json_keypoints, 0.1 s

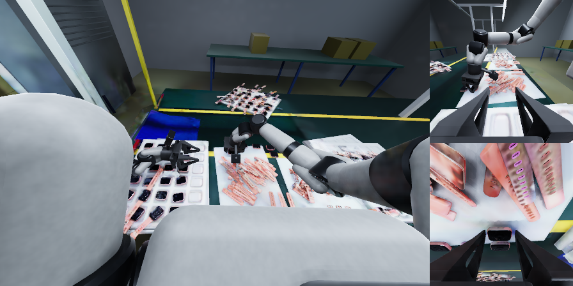R 548 -52 14, 20 0 -98, 1 100 1, 56. L 409 116 144, -2 -100 0, -100 2 0, 49. Base. Camera 60 56 567, 70 -2 -71, 1 -100 4
{"right": {"points": [523.1, -52.7, 131.3, 547.1, -90.3, 13.6, 548.0, -14.3, 14.1]}, "left": {"points": [411.1, 236.3, 143.1, 374.3, 116.9, 143.6, 443.7, 115.7, 143.4]}, "base": [0.0, 0.0, 0.000]}

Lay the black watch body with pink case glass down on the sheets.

{"right": {"points": [521.1, -51.7, 139.1, 544.0, -89.3, 21.1, 544.9, -12.5, 21.7]}, "left": {"points": [411.1, 236.1, 142.9, 374.0, 116.7, 143.7, 443.9, 115.5, 143.5]}, "base": [-0.1, 0.1, 0.000]}
